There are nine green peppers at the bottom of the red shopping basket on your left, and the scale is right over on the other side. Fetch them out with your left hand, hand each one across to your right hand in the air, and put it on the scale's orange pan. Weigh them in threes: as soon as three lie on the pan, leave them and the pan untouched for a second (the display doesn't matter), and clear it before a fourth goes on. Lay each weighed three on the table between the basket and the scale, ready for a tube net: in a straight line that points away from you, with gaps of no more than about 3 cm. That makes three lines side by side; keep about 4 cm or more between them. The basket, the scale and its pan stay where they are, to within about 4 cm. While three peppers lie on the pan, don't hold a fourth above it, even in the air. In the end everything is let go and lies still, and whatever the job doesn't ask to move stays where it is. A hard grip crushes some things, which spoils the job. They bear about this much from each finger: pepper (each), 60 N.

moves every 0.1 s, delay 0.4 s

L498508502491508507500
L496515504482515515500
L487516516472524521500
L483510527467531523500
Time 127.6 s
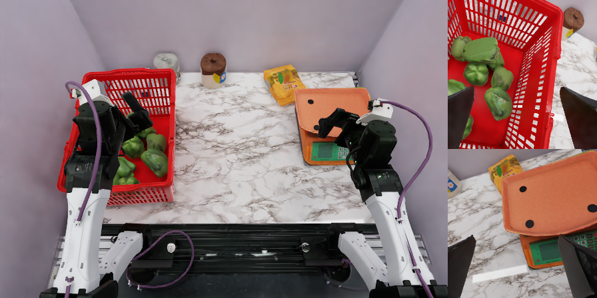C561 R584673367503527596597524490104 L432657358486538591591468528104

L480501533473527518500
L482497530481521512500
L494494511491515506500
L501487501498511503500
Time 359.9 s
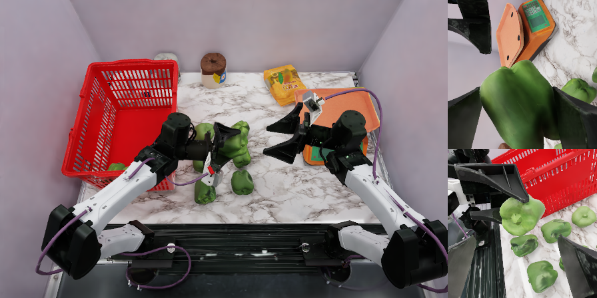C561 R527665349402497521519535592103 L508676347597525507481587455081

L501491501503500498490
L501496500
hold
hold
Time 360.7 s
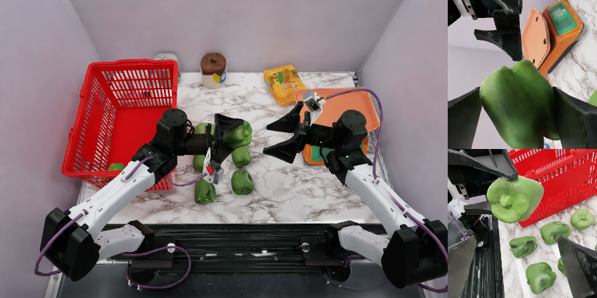C561 R527664349402496521519534592103 L510665348598517509487594468081

L499502500
L499502500
L499502500
L499502500
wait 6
R495492500500492505500
R490483501500485511500
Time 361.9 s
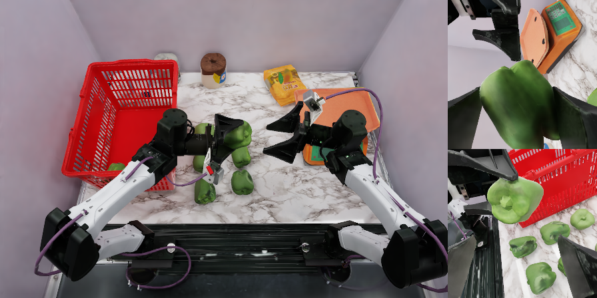C561 R527664349402496521519534592103 L510666348598517508486594467081

R473490505497485511500
R459495506495489510500
R451493500497493506500
R451484499501498504500
R461486501502502503500
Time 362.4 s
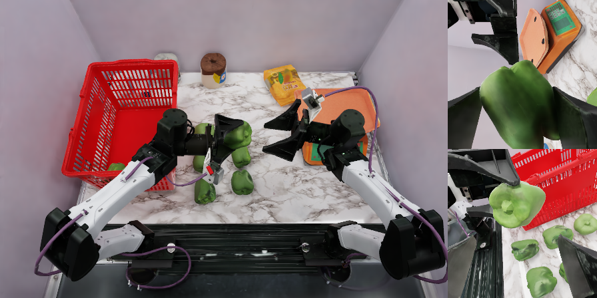C561 R525664351401492515512535593103 L510666348598517508486593467081

R468494502501503502500
R476508501498503501500
R480515496497501500500
R486511495 L502501499
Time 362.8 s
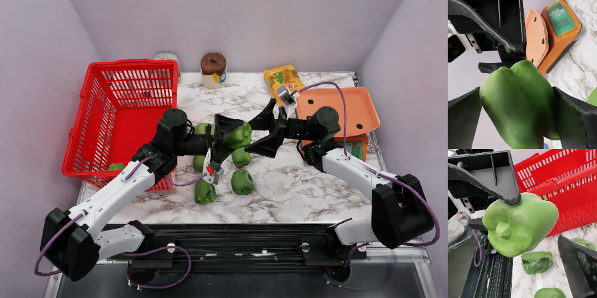C561 R510665350401488503498539592103 L510666348598517508486593467081

R493505498 L502501499
R497503498 L502501499
R498503498 L502501499
R498503498 L502501499
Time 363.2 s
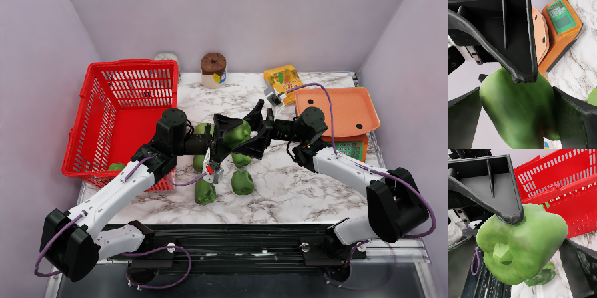C561 R502666350401487504499540592103 L509666348598517509487594467081

R498503498 L502501499
R499503498 L502501499
R499502498
hold
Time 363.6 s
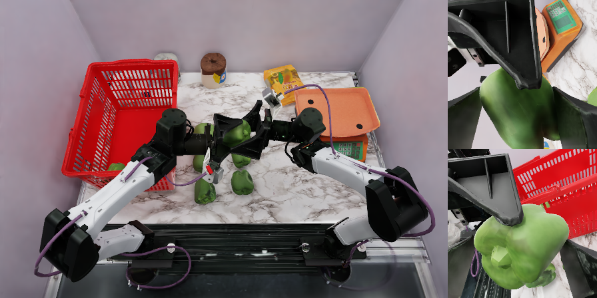C561 R502666350401487504499540592103 L509666348598517509487594467081

hold
hold
hold
R501500500500500499460
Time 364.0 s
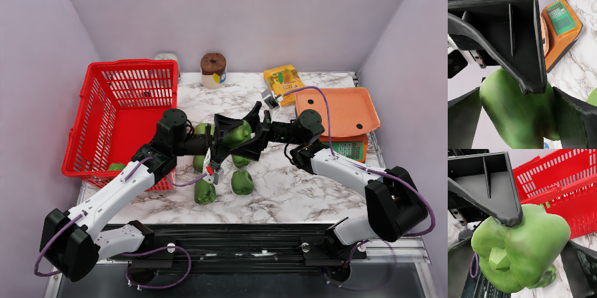C561 R501667349401487505499539592103 L509666348598517509486594467081

R501500500500500499460
R501500498500498499460
R500499495500497500460 L499501502
R500499496500497500460 L499501502
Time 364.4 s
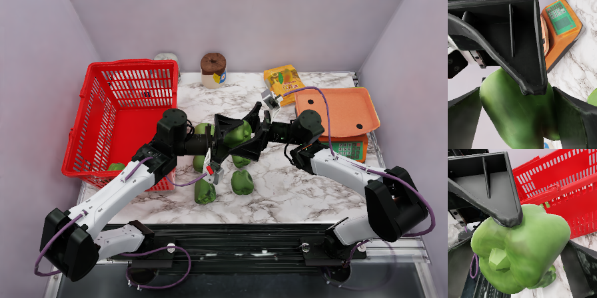C561 R501667350401487506501540592099 L510666348598517508487594468081

R500499496500497500460 L499501502
R500499496 L499501502
R500499496 L499501502
R500499496 L499501502
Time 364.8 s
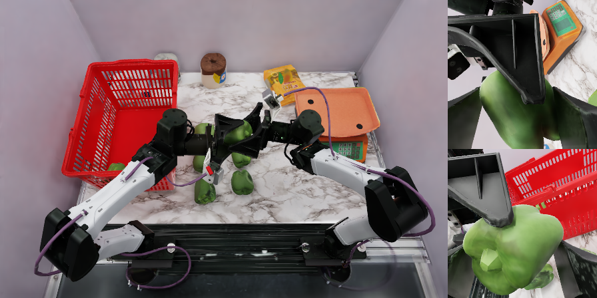C561 R501668351401487508502540592088 L510665348598517508487594468081

R500499496 L499501502
R500499496 L499501502500499500524
R500499496 L499501502500499500524
R500499496 L499501502500499500522
R500497504 L499503501
R500497506500504501490 L499504501
R500497506500504501490 L500504500
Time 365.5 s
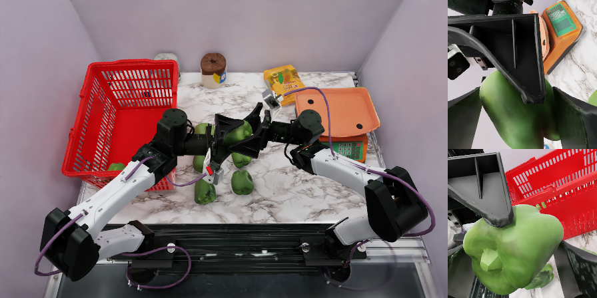C561 R501668350401487505500540592087 L510665348598516508487594468091

R500497506500503501490 L499504500
R500497505500503501490 L491508496496501502500
R500497505 L482512492494502504500
R508499504 L462514489486498508500
R516500503501502500490 L445513483480494512500
R536505510499507499490 L433503479470484518500
R554510516498511497490 L428494477462476522500
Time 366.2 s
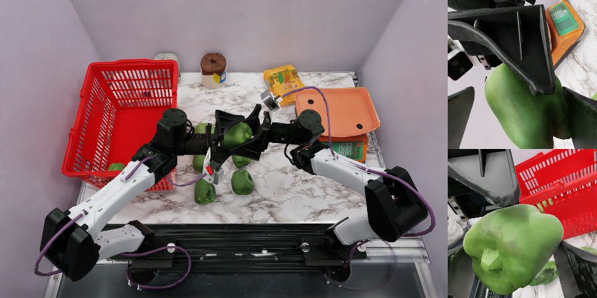C561 R501668348401488503497540592087 L509665348598516509487594468104

R570513526497519495490 L431492478456470525500
R575514533496525494490 L432500479452465527500
R576517538495529492490 L433518480449463525500
R575521542494531490490 L431531480449462522500
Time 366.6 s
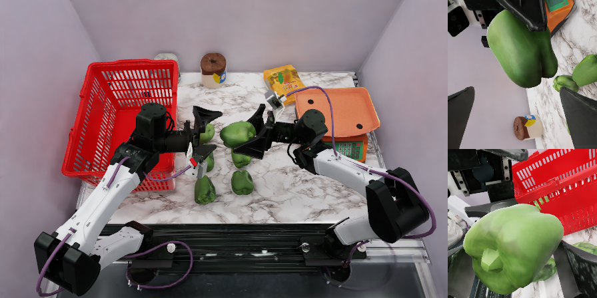C561 R507669351401489507502542591087 L492662350594527521485588455104

R574522545494533489490 L427543477452462517500
R575522547495534488490 L427545476457463513500
R577517549497535488490 L428549475461463510500
R579510550499534487490 L431549476464464508500
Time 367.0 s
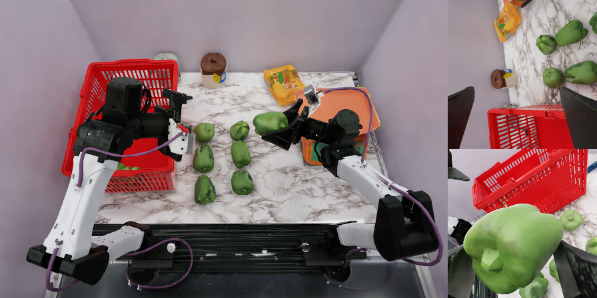C561 R530670363406493534528543586087 L474650351577551539490569428104

R581506551501534487490 L434552476466464508500
R582508552500534487490 L437557476465464508500
R584512551499534487490 L443565474463464510500
R585512550499535486490 L446568474462464511500
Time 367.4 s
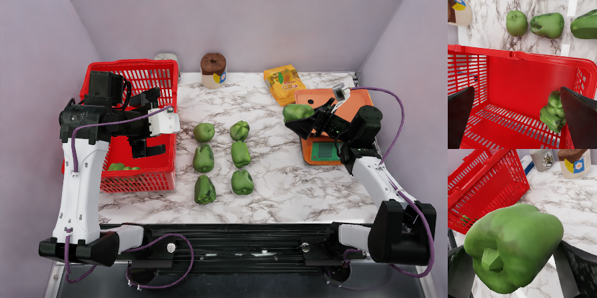C561 R554676376423504564559545568086 L451660350551574543516541410104

R587510550499536486490 L453571473462466513500
R588508549500537485490 L456571474463468514500
R586510548501537485490 L463573475465472514500
R585512546502538485490 L468574474466476513500
